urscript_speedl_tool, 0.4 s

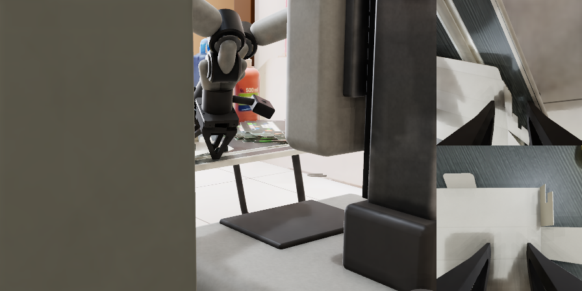R -82 230 1301, -51 86 -8, -20 -2 98, 35. L -8 228 1178, -5 95 31, 20 32 -93, 30. Camera 247, 0 18 98, 100 0 0

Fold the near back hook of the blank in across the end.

speedl(in_tool([0.002, 0.000, -0.001, 0.00, 0.00, 0.00]), a=5) # right
rq_move(154) # right
speedl(in_tool([0.004, -0.007, 0.000, -0.65, 0.01, 0.01]), a=5) # left
rq_move(236) # left
